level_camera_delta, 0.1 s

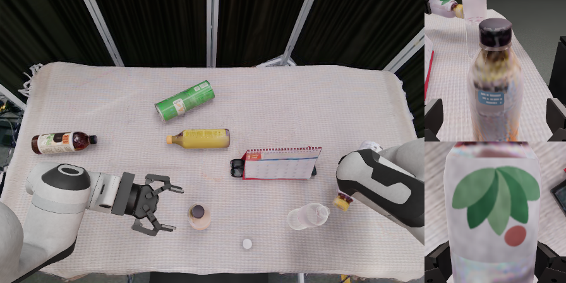R 424 765 195, 0 99 14, -82 -8 57, 55. L -83 707 90, 91 38 -16, -17 0 -98, 85. Camera 867, 1 93 36, 100 -1 0

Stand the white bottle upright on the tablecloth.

R479462496502476490460 L500500500500500500499
